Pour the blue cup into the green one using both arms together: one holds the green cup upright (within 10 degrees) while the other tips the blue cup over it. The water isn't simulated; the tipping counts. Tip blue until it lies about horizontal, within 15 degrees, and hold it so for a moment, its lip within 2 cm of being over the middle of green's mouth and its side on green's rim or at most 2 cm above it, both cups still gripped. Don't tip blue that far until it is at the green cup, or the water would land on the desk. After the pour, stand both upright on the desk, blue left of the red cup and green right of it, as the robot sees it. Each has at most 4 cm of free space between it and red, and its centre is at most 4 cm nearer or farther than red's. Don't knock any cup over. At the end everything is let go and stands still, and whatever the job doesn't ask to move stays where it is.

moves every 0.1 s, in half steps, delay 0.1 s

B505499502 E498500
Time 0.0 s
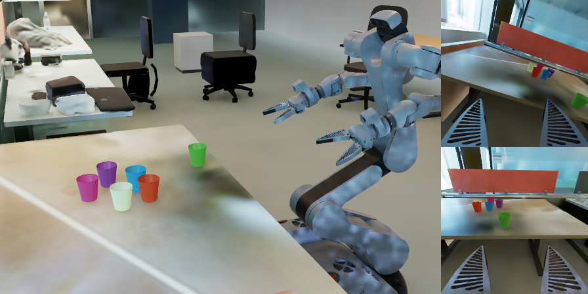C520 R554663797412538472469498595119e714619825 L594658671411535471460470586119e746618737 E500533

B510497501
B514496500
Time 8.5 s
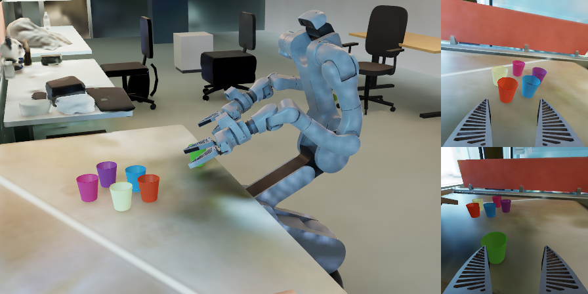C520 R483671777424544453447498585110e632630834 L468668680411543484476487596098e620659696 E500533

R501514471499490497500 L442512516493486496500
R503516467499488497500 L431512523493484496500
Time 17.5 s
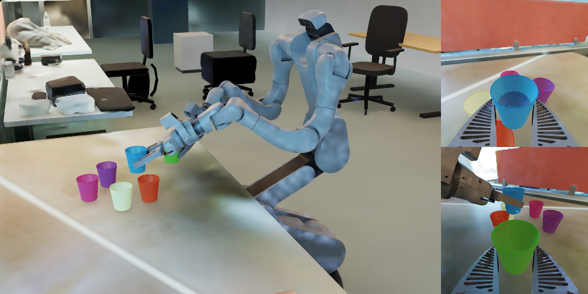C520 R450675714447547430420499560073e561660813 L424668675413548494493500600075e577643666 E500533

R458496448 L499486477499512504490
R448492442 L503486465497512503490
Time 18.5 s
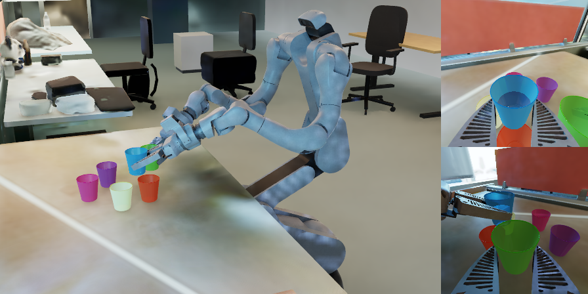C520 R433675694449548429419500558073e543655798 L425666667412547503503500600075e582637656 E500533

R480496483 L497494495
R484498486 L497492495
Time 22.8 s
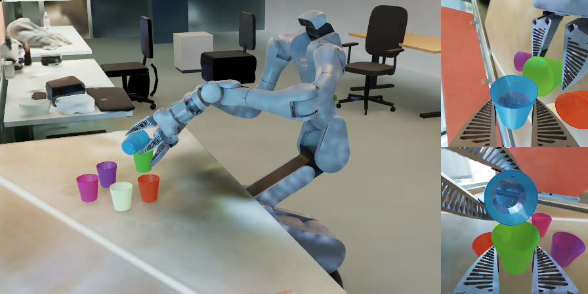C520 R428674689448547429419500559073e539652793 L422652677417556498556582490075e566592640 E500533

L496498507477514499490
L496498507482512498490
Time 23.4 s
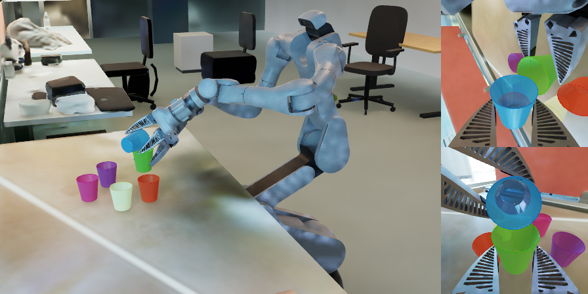C520 R428674689448547429419500559073e539652793 L421652680418558498555576466075e564588640 E500533

L497498497
L499500497
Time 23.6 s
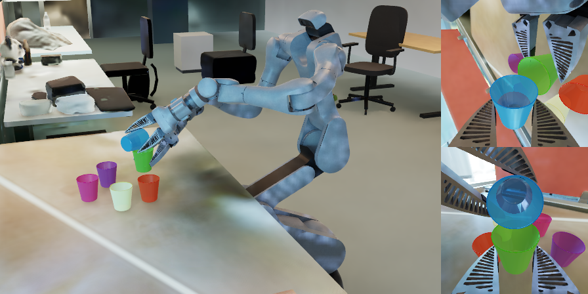C520 R428674689448547429419500559073e539652793 L421651680418557498554576464075e564588640 E500533

L499500497
hold
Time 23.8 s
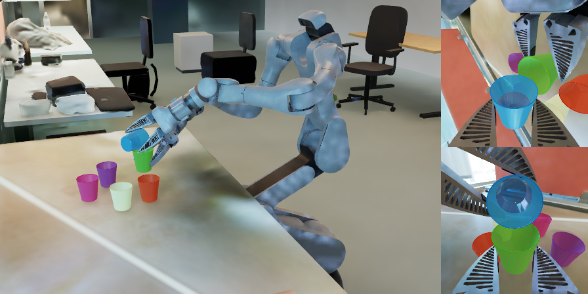C520 R428674689448547429419500559073e539652793 L421651680418557498554576464075e564588640 E500533

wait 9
L500500494513492500490
L501500490525484502490
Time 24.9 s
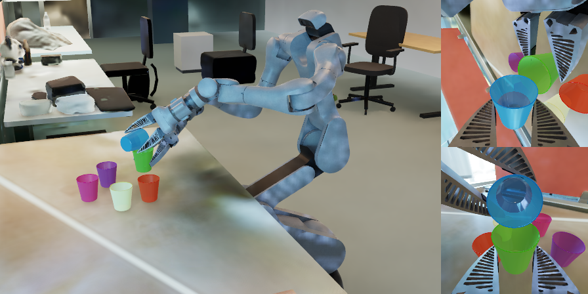C520 R428674689448547429419500559073e539652793 L421651679418557498554577467075e564589640 E500533

L502500488529482501490
L506504487531482502490
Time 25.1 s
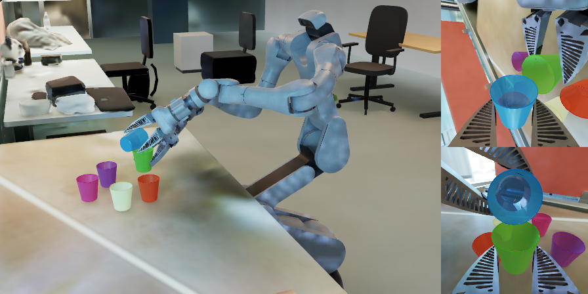C520 R428674689448547429419500559073e539652793 L421651678417556498555580476075e565590640 E500533

L504502487531480502490
L507508485531480502490
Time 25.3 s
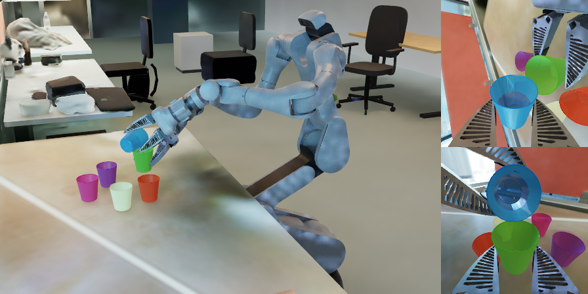C520 R428674689448547429419500559073e539652793 L421650677417556499555583489075e566591640 E500533

L506508487531482502490
L506510487531482502490
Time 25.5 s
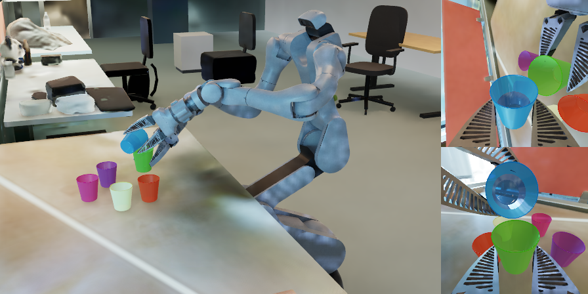C520 R428674689448547429419500559073e539652793 L421650676416555499555584502075e567594639 E500533

L509510486532482500490
L511512487532482500490
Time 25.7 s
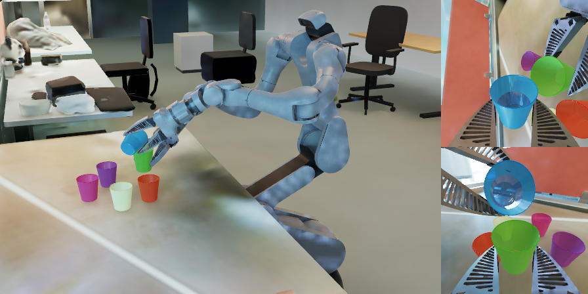C520 R428674689448547429419500559073e539652793 L421651674416554499553583515075e569596639 E500533

L511512485532482500490
L515516482532482500490
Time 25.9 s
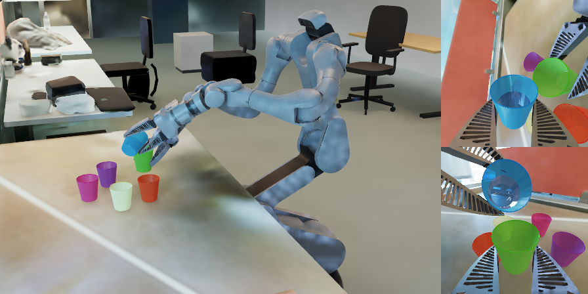C520 R428674689448547429419500559073e539652793 L422651672416553500551581527075e571598639 E500533

L517516480532484500490e530540499
L520518479532484500490e532540500
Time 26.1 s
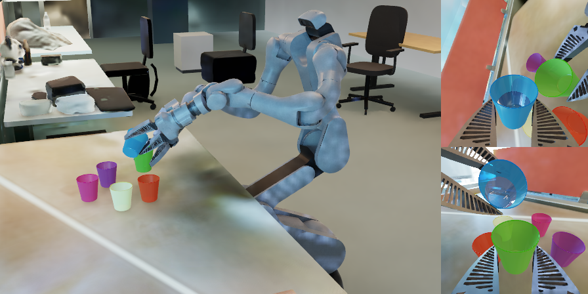C520 R428674689448547429419500559073e539652793 L423651670415553500548578539075e573601638 E500533

L523528482532484498490
L522526480532484498490
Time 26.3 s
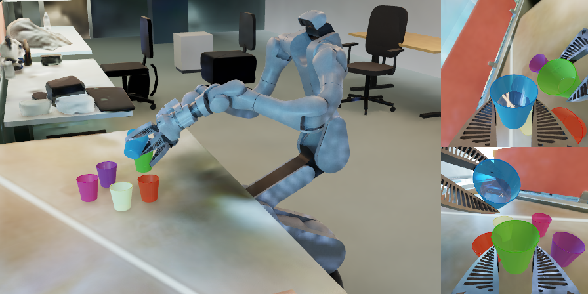C520 R428674689448547429419500559073e539652793 L425652667415552501545572553075e577605638 E500533

R500502500 L520520477534484501490
L523522474534484501490
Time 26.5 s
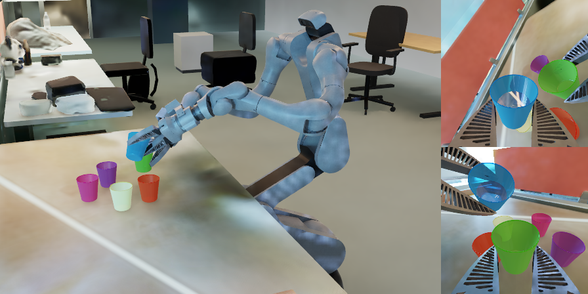C520 R428674689448547429419500559073e539652793 L426652665414551502542567561075e579607638 E500533

R500504500 L526528473534486499490
R500506500500502500490 L526528473534486499490
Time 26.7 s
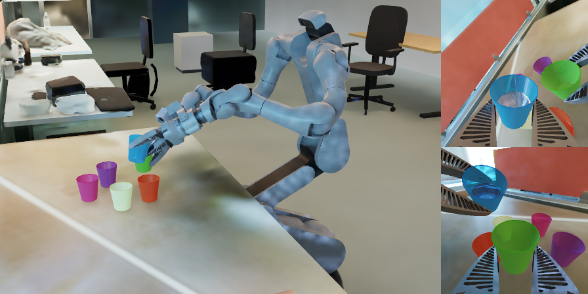C520 R428674689448547429419500559073e539652793 L429654662414550504537557573075e584611638 E500533

R500508500 L527526471532486498490
R503510499 L527528475532486498490
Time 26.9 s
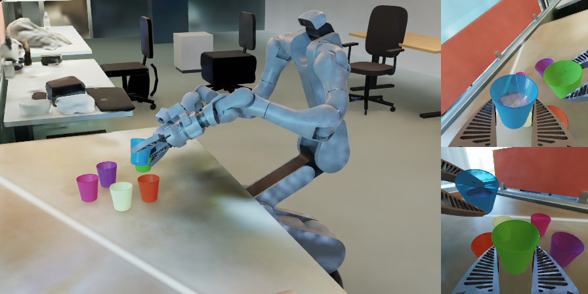C520 R427675689447547429420500559073e539652793 L431656658414550505533549581075e588613638 E500533

R503514499 L528530474534486499490
R503518499 L528534474536488499490
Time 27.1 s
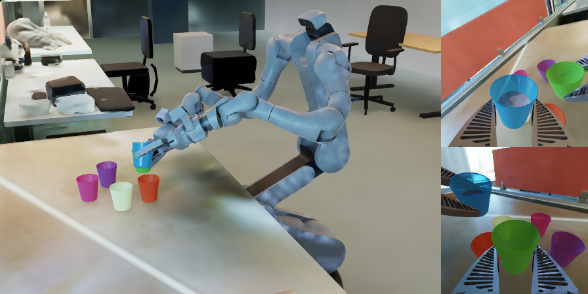C520 R427675689447547429420500559073e540652793 L433657656413550506529541586075e591615639 E500533

R504524501 L528546474534488499490
R504528501 L528556474535488497490
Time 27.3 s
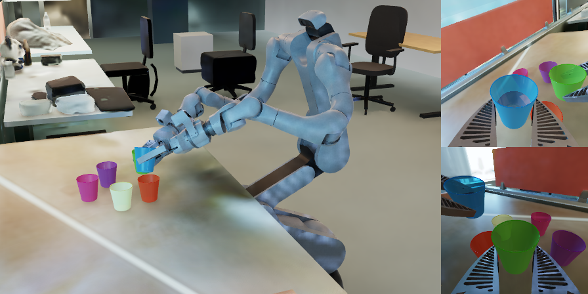C520 R428676689447547429420500559073e540652793 L436660653413549508525531592075e594618640 E500533

R502534501 L525568477532488498490
R502538501 L520570477530490499490e522542522
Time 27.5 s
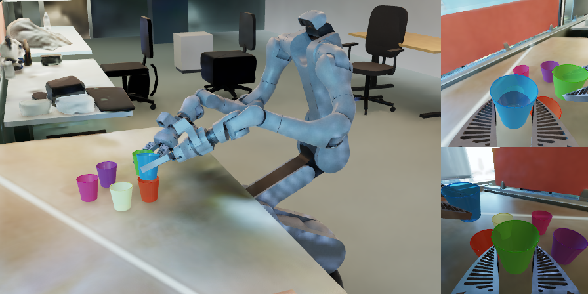C520 R428679689448547429419500559073e541652794 L438666650413548509521520596075e597621641 E500533

R501532503 L516560484524492498490
R501534503 L511560487520494498490
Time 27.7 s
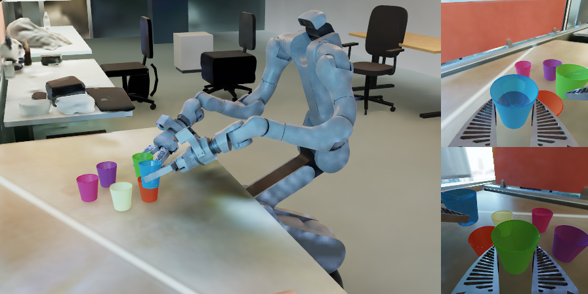C520 R428682688448547429419500559073e541653794 L440672647413548511518511598075e599624643 E500533

R501538503 L508558490517494499490
R503536503 L506552489515496501490
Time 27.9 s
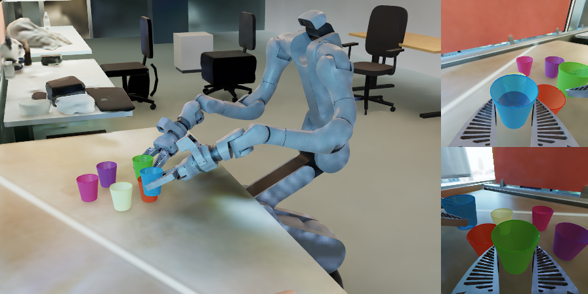C520 R428684688448547429419500559073e542653794 L441679646413548512516505599075e600627644 E500533

R503532503 L504540495508498501490
R501528503 L501534496
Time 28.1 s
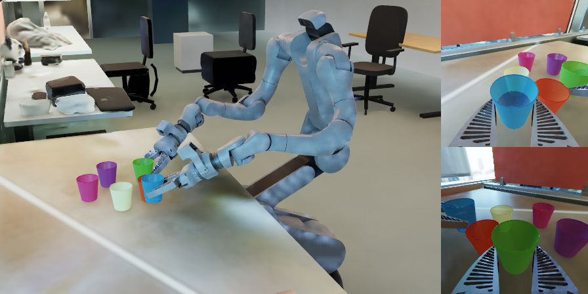C520 R428687688448547429419500559073e543653794 L442684645413548512515501599075e600628645 E500533

R501526503 L500530500
R501522503 L500522500
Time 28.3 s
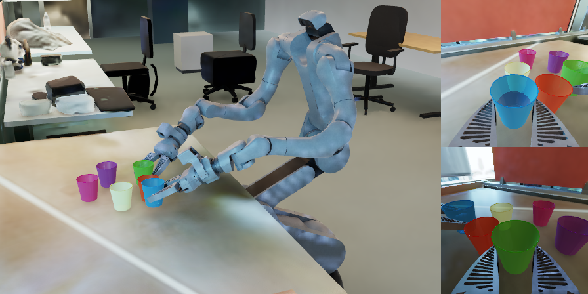C520 R428689689448547429420500559073e543653794 L442687644413548512514501599075e600629646 E500533

R502516501 L499510502
R502514501 L499508502
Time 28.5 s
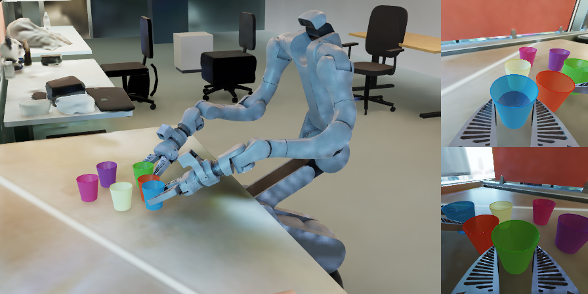C520 R427691689448547429420500559073e543654794 L442690644413548512514500599075e600630646 E500533

R504512501 L497510501
R504512501 L497510501
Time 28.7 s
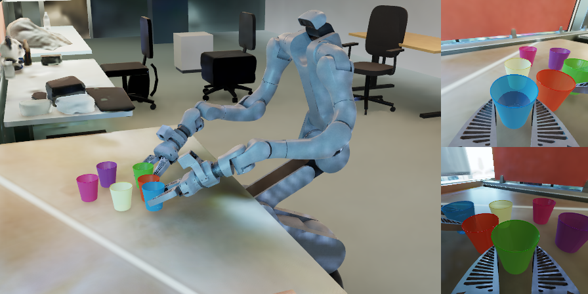C520 R427692689447547429420500559073e543654794 L442691644413548512514500599075e599630646 E500533

R502512501 L497508501
R502512501 L497504501
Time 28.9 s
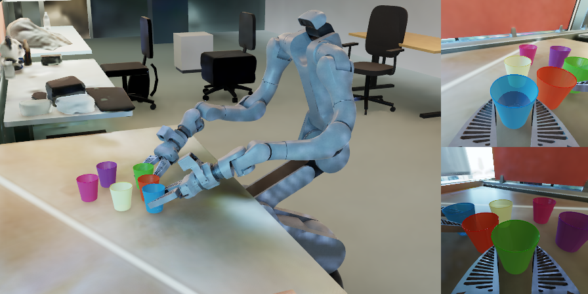C520 R428692689448547429420500559073e543654795 L443692644413548512514500599075e599631647 E500533

R502512501 L497506501
R502510501 L497504501
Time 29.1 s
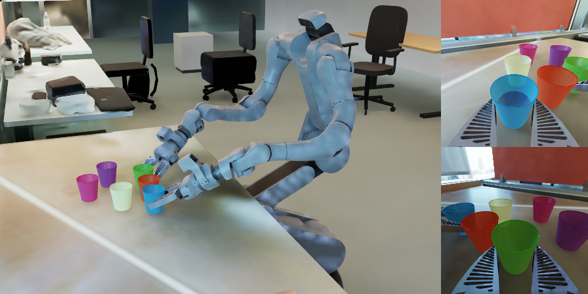C520 R427693689447547429420500559073e543654795 L443693644413548512514500599075e599631647 E500533

R504508501
R504506499
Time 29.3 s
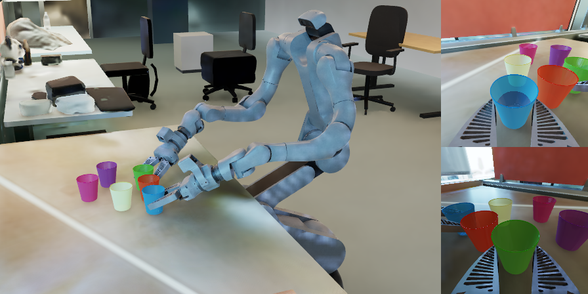C520 R427694689447547429420500559073e543654795 L442693644413548512514500599075e599631647 E500533

R503504499
R502504501
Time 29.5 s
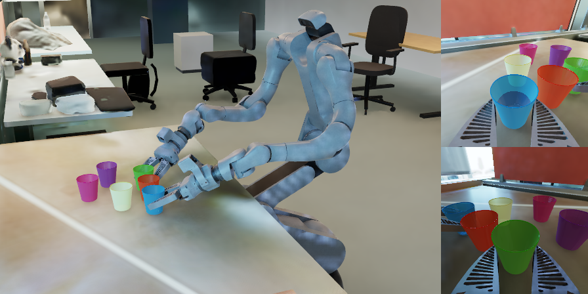C520 R428694689447547429420500559073e544654795 L442693644413548512514500599075e599631647 E500533

R502504501
hold
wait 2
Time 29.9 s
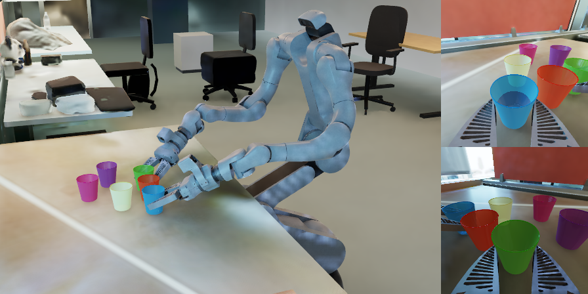C520 R428694689447547429420500559073e544654795 L442693644413548513514500599075e599631647 E500533

R500500500498500499528 L499500502500500500528
R500500500498500499528 L499500502500500500528
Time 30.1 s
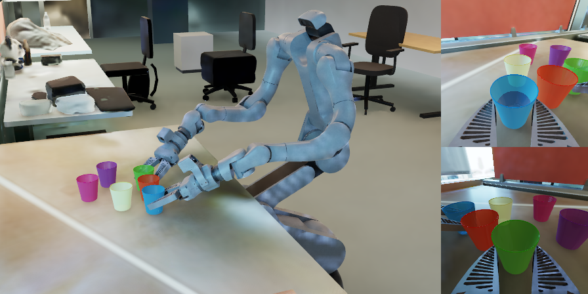C520 R428694689447547429420500559080e544654795 L442693645413548513515500599082e599631647 E500533

R500500500500500500519 L500500500500500500519
hold
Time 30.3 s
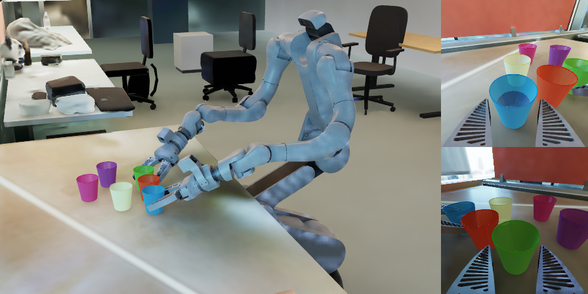C520 R428694689447547429420500559097e544654795 L442694645413548513515500599099e599631647 E500533

hold
hold
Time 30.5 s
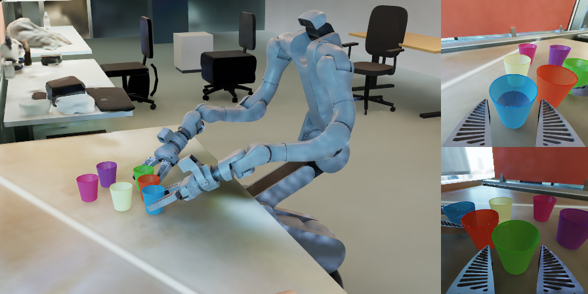C520 R428694689447547429420500559098e544654795 L442694645413548513515500599100e599631647 E500533

hold
R510488514 L516486497
R520474528 L532474494
R528466541 L549464493
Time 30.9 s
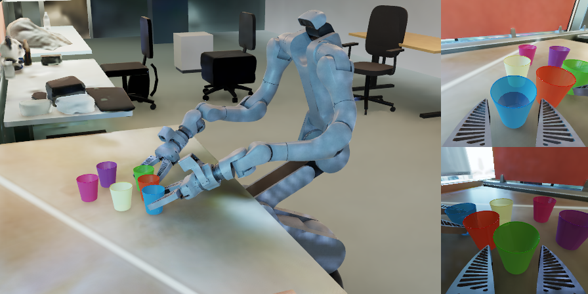C520 R429691691447547429420500559098e545655797 L445690644413547513515500599100e602630646 E500533

R535460548 L561462495
R541450554 L570454494
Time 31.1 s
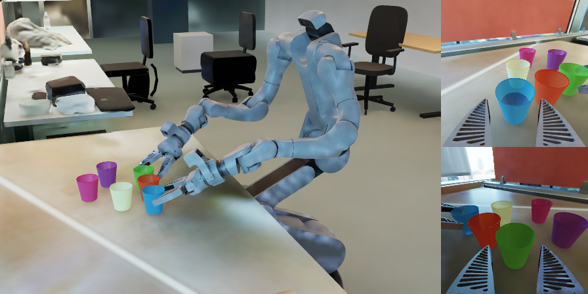C520 R431688694447547429420499560098e547656799 L448686643413547512514500599100e606629645 E500533

R546442558 L575450496
R548436558 L577446496
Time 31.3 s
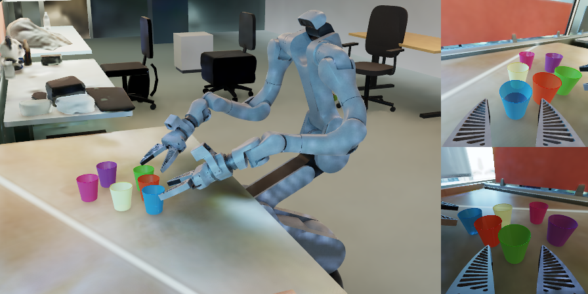C520 R435682700447547429420499560098e549657803 L455680642412546512514500599100e613626644 E500533

R547434556 L578448499
R544436551 L573452501
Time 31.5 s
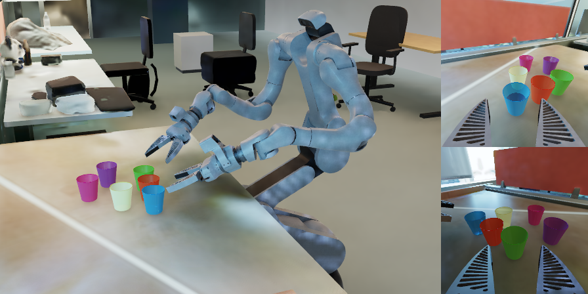C520 R440673707447547429420499560098e551658807 L463670640412546512514501599100e622621643 E500533

R542438546 L568456504
R527466526 L542480508
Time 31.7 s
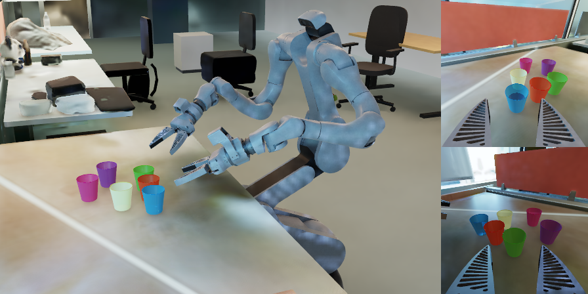C520 R443668711447547429420499560098e552659809 L468666639412546512514501599100e626619643 E500533

R512490508 L518504510
R504502499 L504506508e503508505
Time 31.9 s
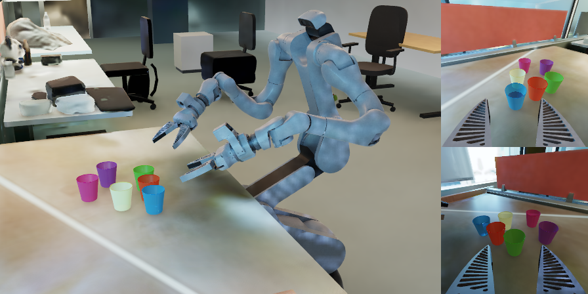C520 R445665713447547429420499560098e552659810 L471664639413547512514501599100e630617644 E500533

R503502499 L502502507e501508504
R503502499
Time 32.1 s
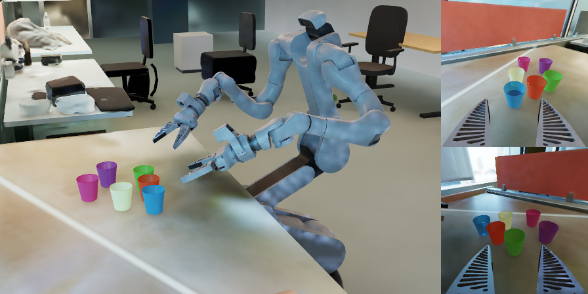C520 R445665713447547429420499560098e552659810 L472665640413548513514500599100e630618644 E500533

R503500499
R503500499
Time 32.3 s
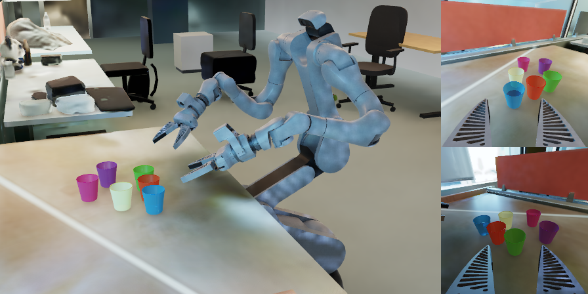C520 R445665713447547429420499560098e552659810 L472665640413548513515500599100e630618644 E500533

hold
hold
